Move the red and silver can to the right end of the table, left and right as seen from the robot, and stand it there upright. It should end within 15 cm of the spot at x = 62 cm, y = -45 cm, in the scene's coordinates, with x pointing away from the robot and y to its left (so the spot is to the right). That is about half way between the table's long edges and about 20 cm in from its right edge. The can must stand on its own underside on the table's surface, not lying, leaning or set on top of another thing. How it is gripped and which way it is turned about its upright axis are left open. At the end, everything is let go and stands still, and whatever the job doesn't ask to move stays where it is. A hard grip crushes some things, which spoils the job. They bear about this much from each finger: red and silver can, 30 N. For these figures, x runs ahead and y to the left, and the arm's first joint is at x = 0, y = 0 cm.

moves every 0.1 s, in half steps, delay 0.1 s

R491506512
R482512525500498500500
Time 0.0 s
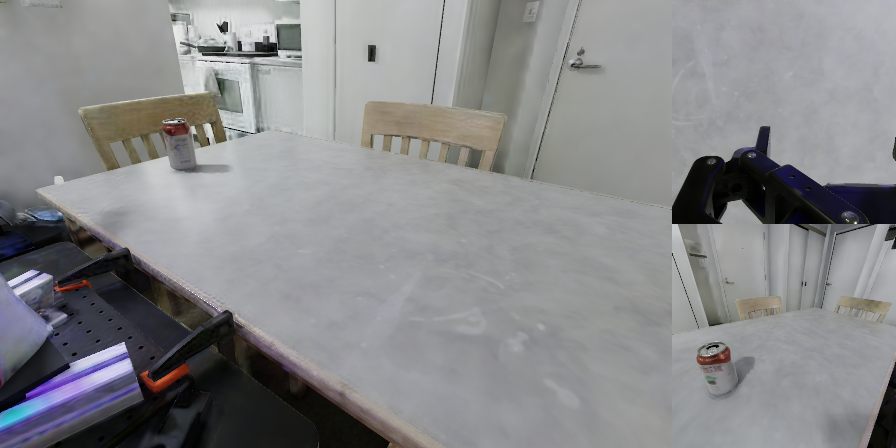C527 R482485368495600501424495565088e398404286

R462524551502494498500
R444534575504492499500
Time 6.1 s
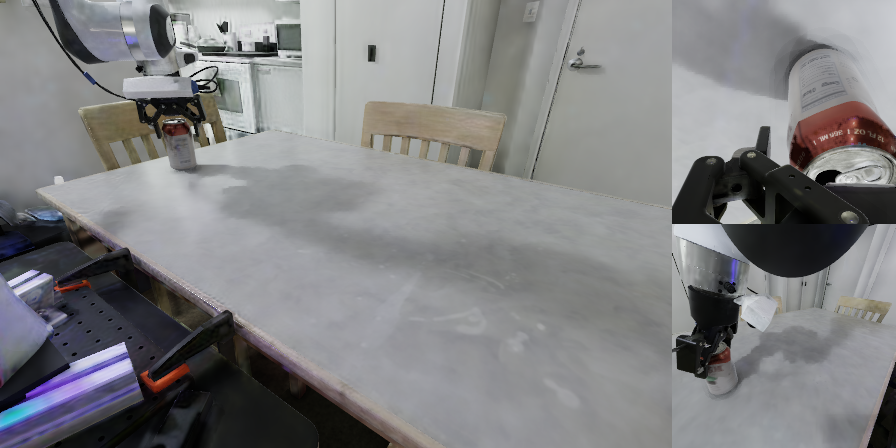C527 R399558475496597526402500482088e417428367

R496500499
R496500499
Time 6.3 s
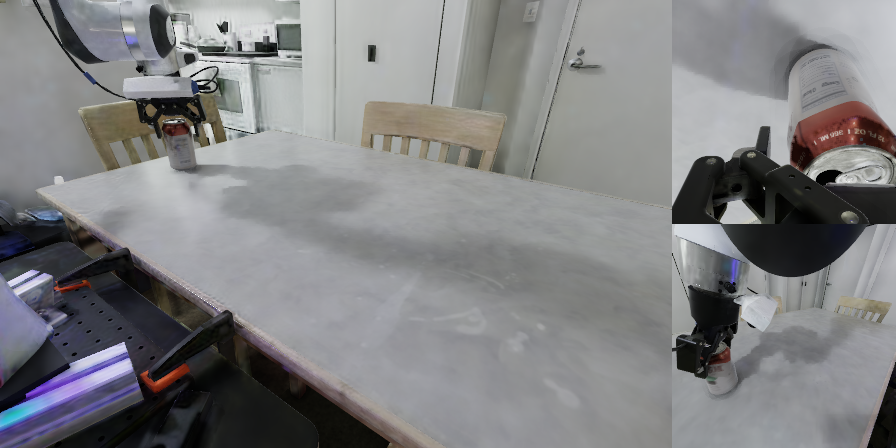C527 R399558475495597526402500482088e417428367

hold
hold
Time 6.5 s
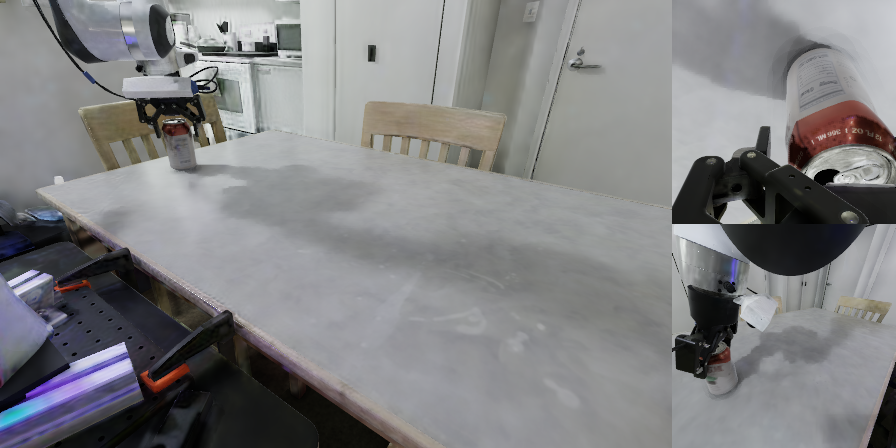C527 R399558475495597526402499483088e417428367

hold
hold
R500502498500500498478
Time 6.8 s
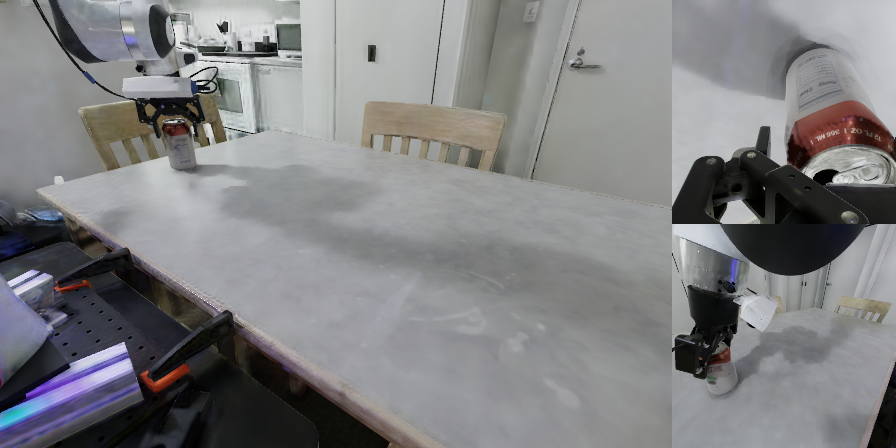C527 R399558475495597526402499483088e417428367

R500502498500500498478
R500502498500500498481
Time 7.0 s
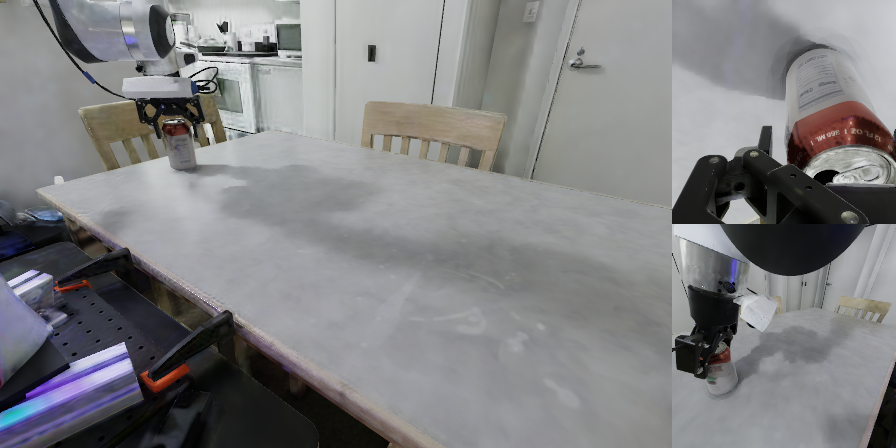C527 R399558475495597526402499483081e417428367

R500500498500500498491
R500490500
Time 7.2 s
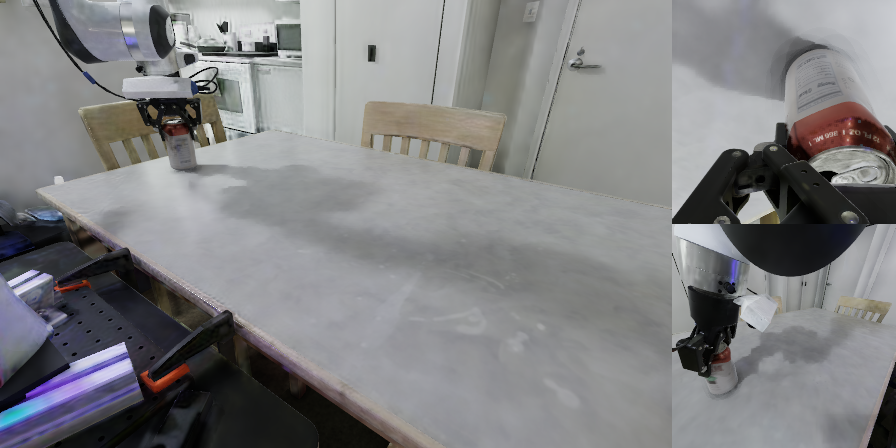C527 R399558475495597526402499483067e417428367

R500480498
R500460498
R500440498
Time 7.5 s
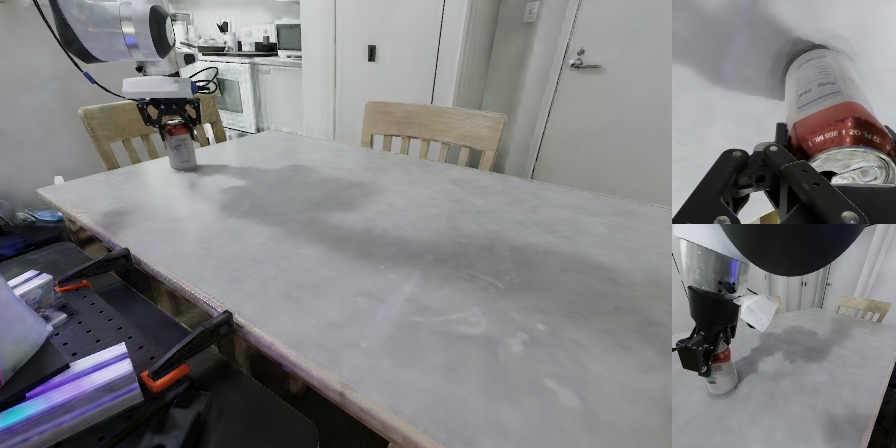C527 R399558475495596526402499483067e417428367

R501424496
R502416492
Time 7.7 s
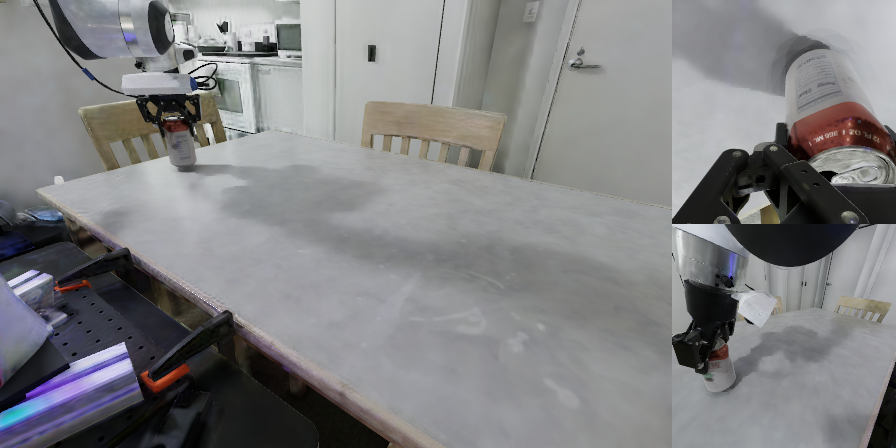C527 R398555476495596527402500483067e417427366

R503424486
R506438483
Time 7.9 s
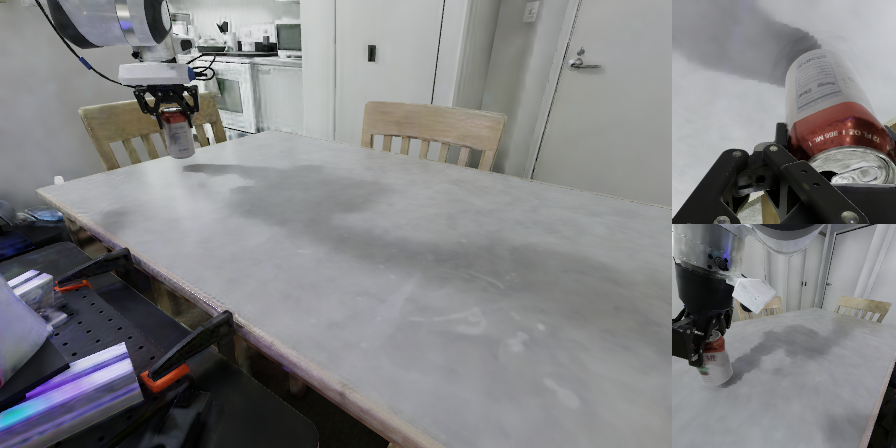C527 R398549477495596528402500483067e417424364

R506460481
R506478481494500501500
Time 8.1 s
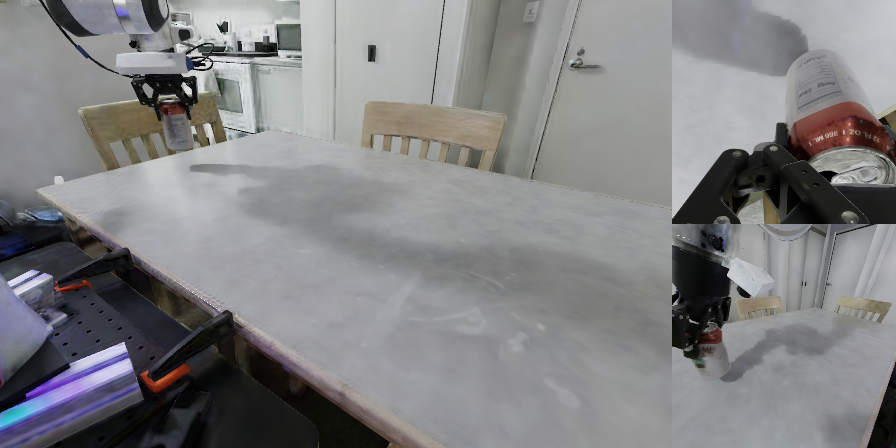C527 R398545477495596528402500483067e417423362

R506488481494500501500
R504492480
